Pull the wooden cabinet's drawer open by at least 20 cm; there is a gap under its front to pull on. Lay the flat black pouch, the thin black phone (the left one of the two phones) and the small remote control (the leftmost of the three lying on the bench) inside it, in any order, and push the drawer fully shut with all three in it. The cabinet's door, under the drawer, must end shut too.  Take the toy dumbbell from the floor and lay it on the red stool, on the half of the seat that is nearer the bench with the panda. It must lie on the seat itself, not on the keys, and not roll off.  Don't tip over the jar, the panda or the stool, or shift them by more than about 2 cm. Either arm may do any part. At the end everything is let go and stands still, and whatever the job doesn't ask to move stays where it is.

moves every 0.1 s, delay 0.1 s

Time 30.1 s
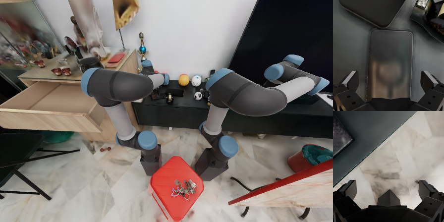C547 R670634403502600502570500429085 L478663460523597507532500405085

hold
hold
L500505499504501501500
L500511497507502502500
L501515496510503503500
L501518495512504504500
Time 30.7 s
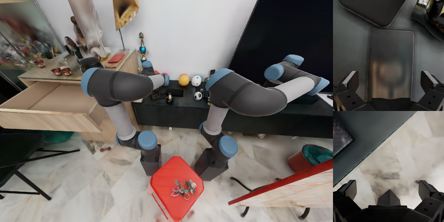C547 R670634403502600502570500429085 L478665460522597510531503405085

L502520495513505504500
L502520494513505504500
L502516496510504503500
L501512497507503502500
L501509498504502501500
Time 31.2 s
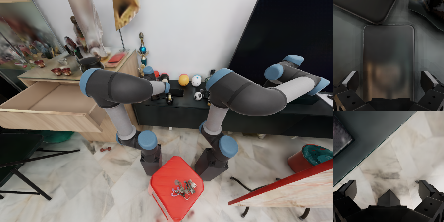C547 R670634403502600502570500429085 L478671458519596520527514405085

L500507499
L500504499
L500503499
L500501502
L499501505
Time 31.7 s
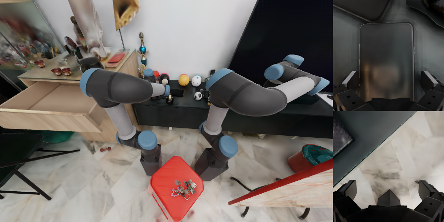C547 R670634403502600502570500429085 L478673458519596522526517405085

L498500507
L498499510
L498499508
L498499506
L499501504496500499500
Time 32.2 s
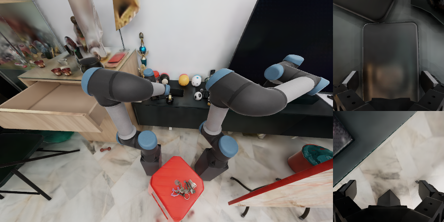C547 R670634403502600502570500429085 L478674460519596522526517405085

L499502503491500497500
L500504502486500496500
L500505501483500495500
L499504501486500496500
L499503500490500497500
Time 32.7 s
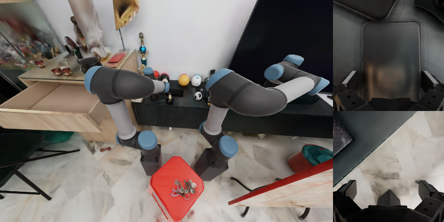C547 R670634403502600502570500429085 L478675460522597511526505404085

L499501500494500498500
hold
L499499501499500500460
L500499501500500500460
L500499501500500500460
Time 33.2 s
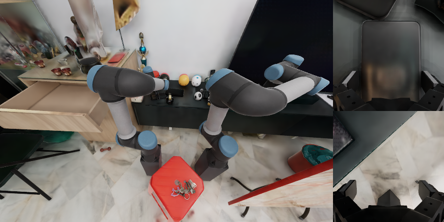C547 R670634403502600502570500429085 L478676460523597506526500403085

hold
L499498500500500500460
L499498500500500500460
L500498500500500500460
hold
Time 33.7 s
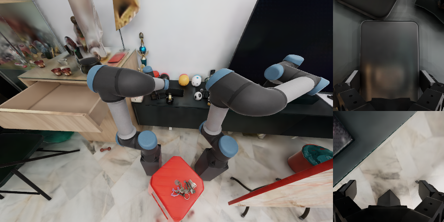C547 R670634403502600502570500429085 L477675460523597506526500403079

hold
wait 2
L499493500
L498487499
L497481499
L497477499
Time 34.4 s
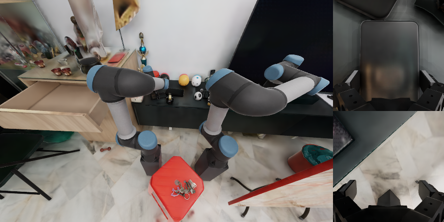C547 R670634403502600502570500429085 L477674460523597506526499403079

L496475499
L496474499
L496474499
L496474499
L496479499
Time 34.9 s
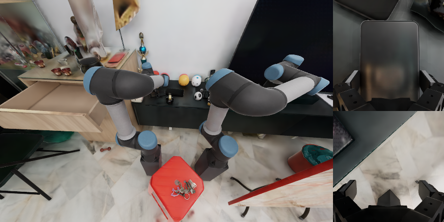C547 R670634403502600502570500429085 L476667460523597506526499403079

L497485499
L498490500
L499494500
L499496500
L500498500
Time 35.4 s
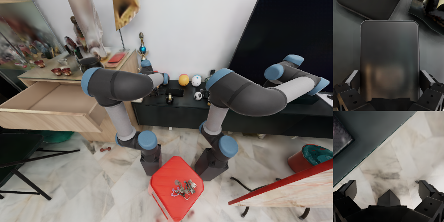C547 R670634403502600502570500429085 L476663460523597506526499403079

hold
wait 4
L497492502502501500490
L489467507506504500490
L476429511513508501490
L460384511520512502490
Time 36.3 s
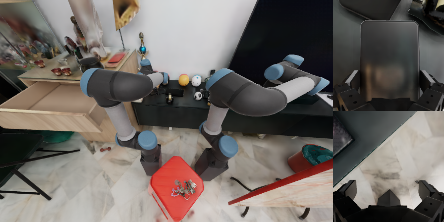C547 R670634403502600502570500429085 L474659461524597508524502403079

L464396508518511502490
L452364498523513504490
L463396494518510504490
L451364479523513507490
L462395480518510506490
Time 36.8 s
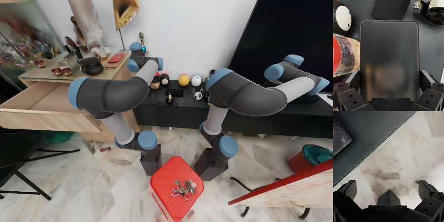C547 R670634403502600502570500429085 L462624462523594526512524404079

L451363460523513510490
L462394466518509508490
L454369444522511511490
L465400453517508509490
L461383432520510512490
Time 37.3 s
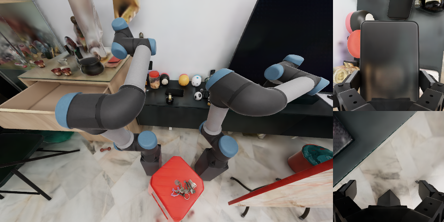C547 R670634403502600502570500429085 L449587452519588543498544410079

L471412445515508510490
L470404430517508512490
L473408426516508513490
L478422433514506512490
L484444449510505509490
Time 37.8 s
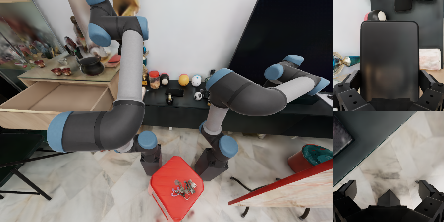C547 R670634403502600502570500429085 L440558432514581557485558420079

L491466467506503506490
L495482482503501503490
L497492491
L498496496
L499498498
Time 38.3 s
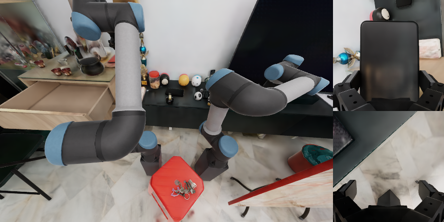C547 R670634403502600502570500429085 L438550424511579561480562424079

hold
hold
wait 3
L495502499500497499490
L480506492499489497490
L458511482498477493490
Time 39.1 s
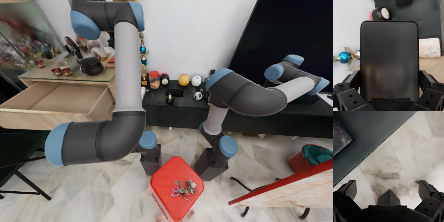C547 R670634403502600502570500429085 L438550424511579561481562424079

L433517466498462488490
L411523448498447483490
L396529429499435479490
L417524439499447483490
L415527424501441482490
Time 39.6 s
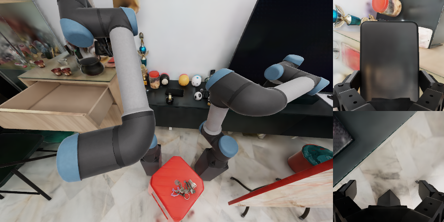C547 R670634403502600502570500429085 L417555413496580560521560423079

L417528411502437481490
L418531396504430479490
L437525414504444484490
L445525410506444484490
L456524413506448486490
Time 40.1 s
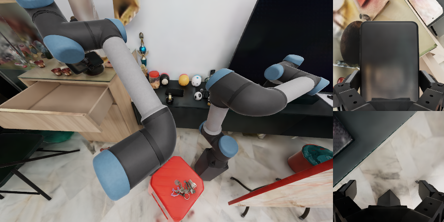C547 R670634403502600502570500429085 L393563388475582552573551455079

L463522417506452487490
L473518432505461490490
L483513452504473493490
L490508471503484496490
L495505485502492498490
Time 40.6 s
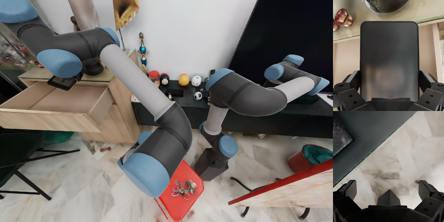C547 R670634403502600502570500429085 L383568366464583542590542495079

L497503493501496499490
L499502497
hold
hold
hold
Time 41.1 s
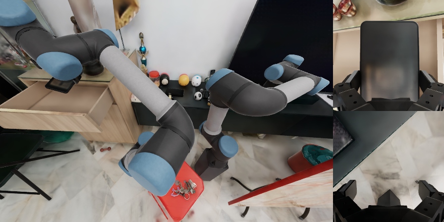C547 R670634403502600502570500429085 L382569363462583541591541500079

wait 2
L488535509495504494490
L470615520485510478490
L470613519485510478490
L475598515487508481490
L480642511484512471490
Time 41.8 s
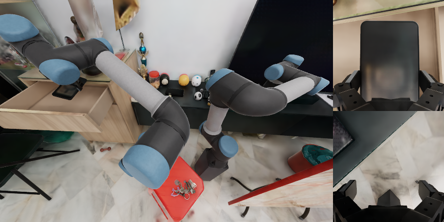C547 R670634403502600502570500429085 L377586366474590536595531493079

L488613506488509477490
L494626503488510473490
L498593500492507480490
L500563499495505486490
L501537499497503492490
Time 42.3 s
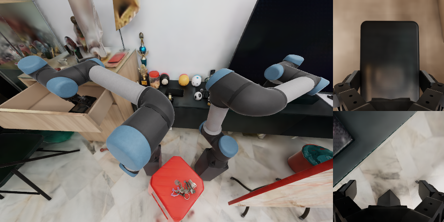C547 R670634403502600502570500429085 L373622368501597525598504481079

L501519499498502495490
L500509500
L500505500
L500502500
hold
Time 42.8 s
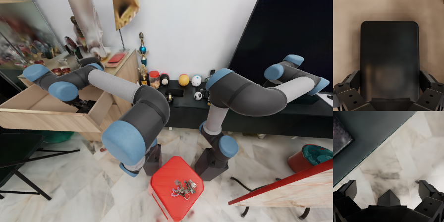C547 R670634403502600502570500429085 L373627368505597523598500479079

hold
L500498500
L500498500
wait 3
L500503500
L500508500
L500509500
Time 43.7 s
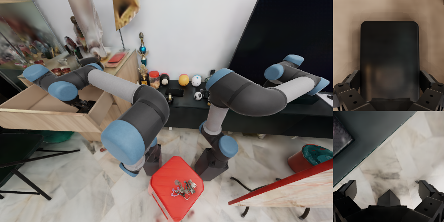C547 R670634403502600502570500429085 L373627368506597523598499479079

L500510500
L500509500
L500508500
L500506500
L500505500
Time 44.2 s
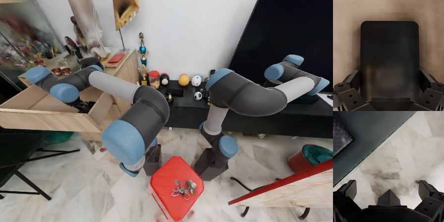C547 R670634403502600502570500429085 L373630368505597523598500479079

L500504500500500500514
L501503500500500500506
L501502500500500500506
L501502500500500500506
L500501500500500500506
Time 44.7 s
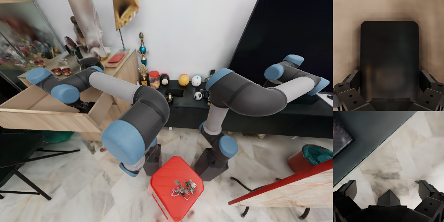C547 R670634403502600502570500429085 L373630368505597523598500479082

hold
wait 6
L500493500
L500487500
L500482500
L500478500
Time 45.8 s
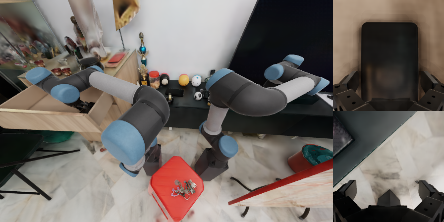C547 R670634403502600502570500429085 L373629368505597523598500479085

L500480500
L500479500
L500479500
L500477500
L500480500
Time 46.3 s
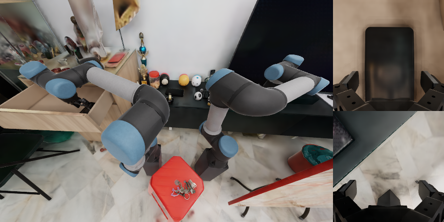C547 R670634403502600502570500429085 L373622368505597523598500479085

L500486500
L500491500
L500496500
hold
hold
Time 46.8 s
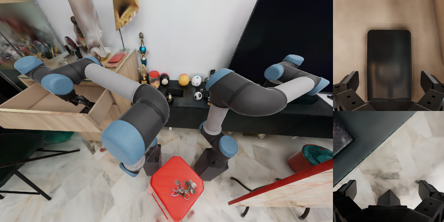C547 R670634403502600502570500429085 L373619368505597523598500479085

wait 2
L501496503501498499500
L504483511504494496500
L510465522509487490500
L516443534514480483500
L523420545518473476500
L529400551520468469500
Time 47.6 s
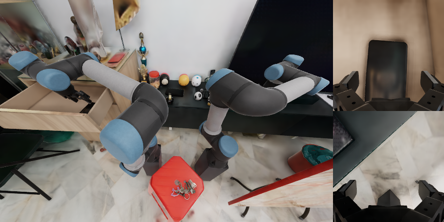C547 R670634403502600502570500429085 L375612373510595530599494487085

L534385554521465464500
L528407542516473471500
L529403539515473468500
L529402535514475467500
L530400533514476466500
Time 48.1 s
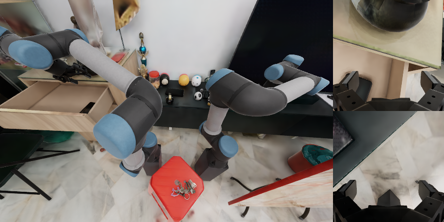C547 R670634403502600502570500429085 L384582387525581552592463514085

L528407528512478468500
L522426521510483474500
L515450513506489482500
L509470507504493489500
L504485503502497494500
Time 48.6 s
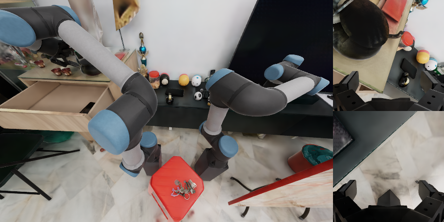C547 R670634403502600502570500429085 L391558395535566567573436525085

L502493501501498497500
L500497500
hold
hold
hold
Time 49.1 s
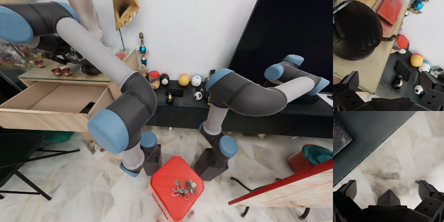C547 R670634403502600502570500429085 L392555395536563569570433525085

L504500503500501499500
L516498511502505495500
L535495523505510489500
L557490536508515482500
L578484547510520474500
L595477555512523466500
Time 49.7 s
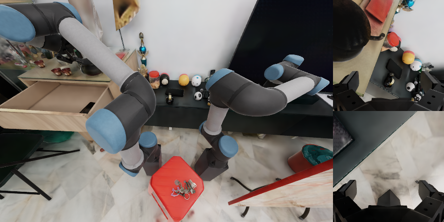C547 R670634403502600502570500429085 L401553401548556568564425517085

L607469559512524459500
L613463561512522454500
L587469547508516464500
L585467547506513462500
L582469548502509461500
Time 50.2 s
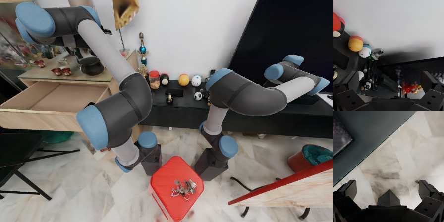C547 R670634403502600502570500429085 L428545417577525559533406497085

L584471554498506459500
L584478558493502458500
L580488560488498462500
L574501558484494467500
L567513553481492474500
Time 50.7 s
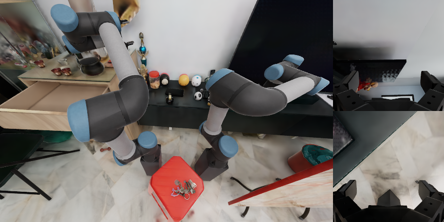C547 R670634403502600502570500429085 L455536435583489555487401501085

L559524546480491482500
L551529537481492488500
L541530528483493493500
L531525519487495496500
L521518511491497498500
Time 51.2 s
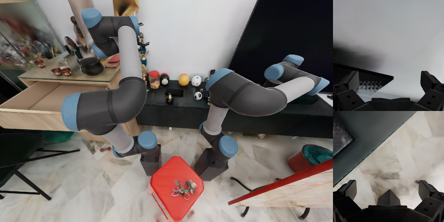C547 R670634403502600502570500429085 L470543448575488565470406518085

L513511505495498500500
L508506501
L505503499
L503501498
L503500498
